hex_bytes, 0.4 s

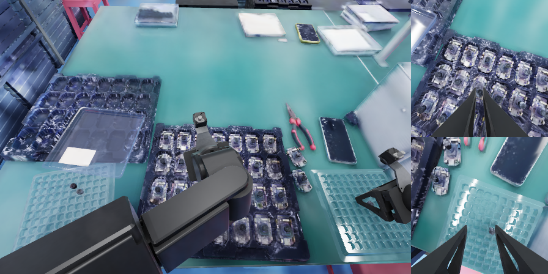R 412 464 142, -17 93 33, 93 4 37, 51. L 3 449 239, -18 81 56, 95 0 30, 12. Camera 518, 2 83 56, 100 -3 0

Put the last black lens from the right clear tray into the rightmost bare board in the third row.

7E17FC8447FB8067F77B27E17FA832800800800EF5
